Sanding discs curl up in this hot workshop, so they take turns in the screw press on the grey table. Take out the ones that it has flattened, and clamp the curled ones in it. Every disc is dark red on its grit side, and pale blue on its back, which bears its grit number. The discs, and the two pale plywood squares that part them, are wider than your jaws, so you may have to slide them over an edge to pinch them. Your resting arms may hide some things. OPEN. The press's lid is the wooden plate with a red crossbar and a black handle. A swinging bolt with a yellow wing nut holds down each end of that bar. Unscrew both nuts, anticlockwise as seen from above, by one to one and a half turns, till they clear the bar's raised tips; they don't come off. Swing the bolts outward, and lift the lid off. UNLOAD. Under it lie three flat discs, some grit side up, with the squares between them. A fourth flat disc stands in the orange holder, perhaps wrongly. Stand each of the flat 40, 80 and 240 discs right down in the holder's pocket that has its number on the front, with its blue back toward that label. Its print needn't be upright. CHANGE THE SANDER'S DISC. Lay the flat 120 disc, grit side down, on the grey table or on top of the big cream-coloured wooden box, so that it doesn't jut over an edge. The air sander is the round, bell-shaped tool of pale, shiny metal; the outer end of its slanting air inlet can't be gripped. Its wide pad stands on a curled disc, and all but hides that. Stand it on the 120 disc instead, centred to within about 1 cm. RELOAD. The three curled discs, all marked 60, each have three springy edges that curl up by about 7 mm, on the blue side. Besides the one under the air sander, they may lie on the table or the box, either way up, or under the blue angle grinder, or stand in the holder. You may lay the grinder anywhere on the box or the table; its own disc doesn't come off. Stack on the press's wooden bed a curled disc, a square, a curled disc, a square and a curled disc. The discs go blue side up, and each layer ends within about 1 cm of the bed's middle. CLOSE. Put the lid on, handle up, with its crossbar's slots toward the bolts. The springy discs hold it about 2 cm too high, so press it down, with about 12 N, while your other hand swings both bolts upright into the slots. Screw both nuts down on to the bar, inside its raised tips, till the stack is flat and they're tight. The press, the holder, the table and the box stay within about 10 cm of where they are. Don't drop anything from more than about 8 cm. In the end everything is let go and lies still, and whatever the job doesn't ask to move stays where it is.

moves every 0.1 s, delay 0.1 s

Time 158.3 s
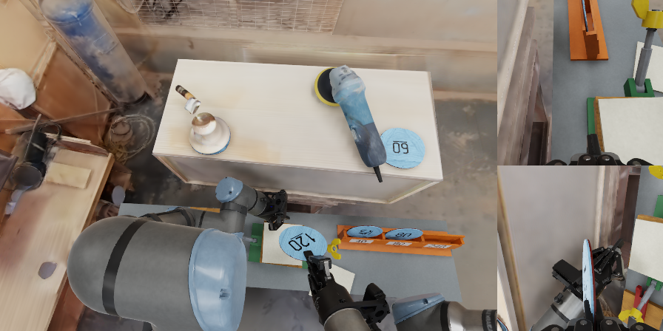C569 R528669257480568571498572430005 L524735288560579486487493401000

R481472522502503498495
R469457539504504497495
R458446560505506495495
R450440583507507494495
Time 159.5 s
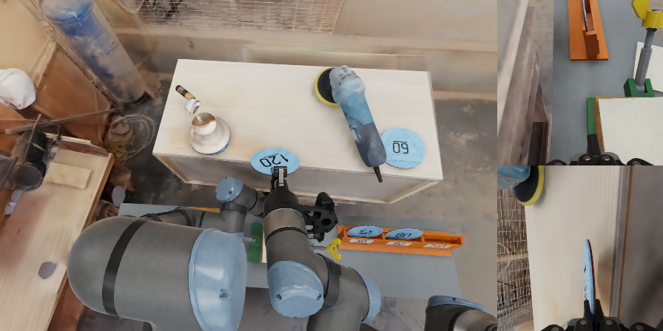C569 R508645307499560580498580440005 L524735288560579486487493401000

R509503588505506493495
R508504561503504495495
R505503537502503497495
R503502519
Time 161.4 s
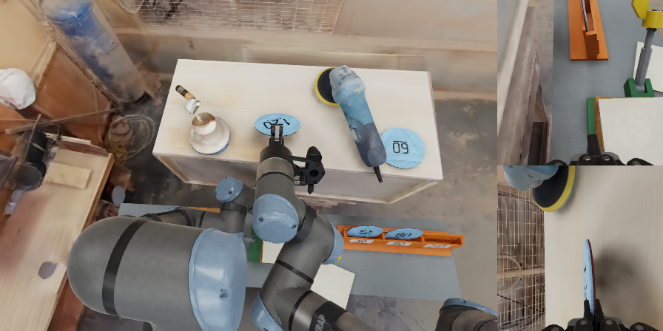C569 R510648332508555583500583444005 L524735288560579486487493401000

R500505500
R501505499500500500525
R501506498500500500525
R501510496500500500525
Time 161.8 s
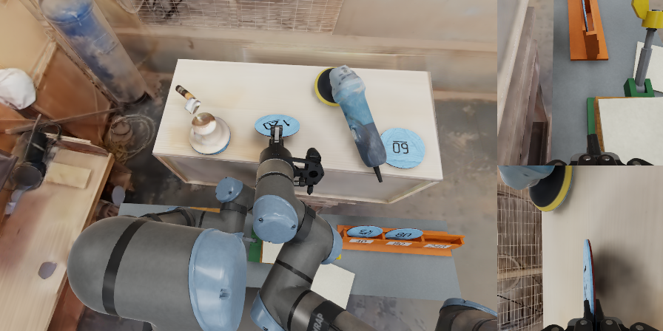C569 R510650332508555583500583444005 L524735288560579486487493401000

R501514494500500500525
R501517492500500500518
R501519491
R501519491
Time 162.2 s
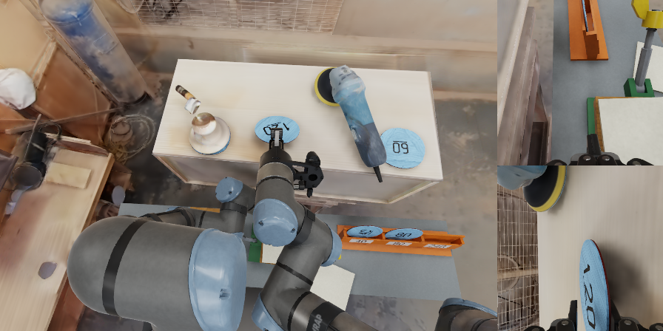C569 R511653331508555583500583444030 L524735288560579486487493401000

R500519490
R500515489
R500512488
R500508486
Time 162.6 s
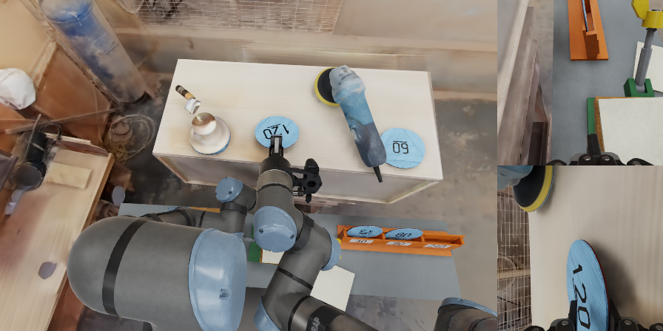C569 R511657329508555583500583444030 L524735288560579486487493401000

R500505486
R500502488
R500500488
R500499489
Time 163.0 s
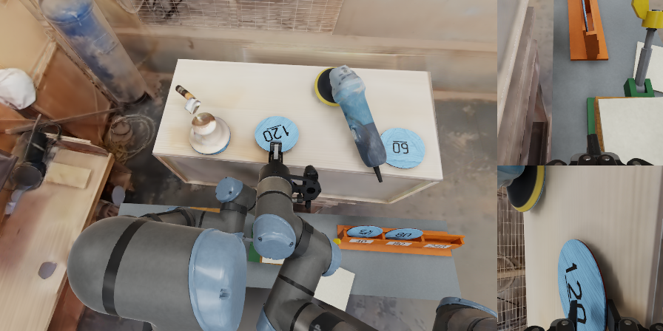C569 R510659325508556583500583444030 L524735288560579486487493401000

R500499489
R500495489
R500492488
R500486491
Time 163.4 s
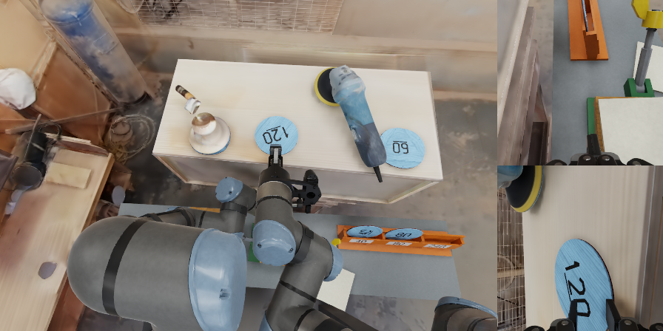C569 R510659323508556583500583444030 L524735288560579486487493401000

R501481493
R501483495
R501486497
R500490499
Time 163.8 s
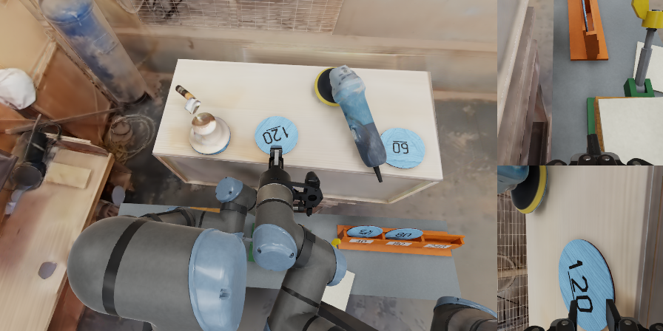C569 R510656321508556583500583444030 L524735288560579486487493401000

R500494500
R500496500
R500497500
hold
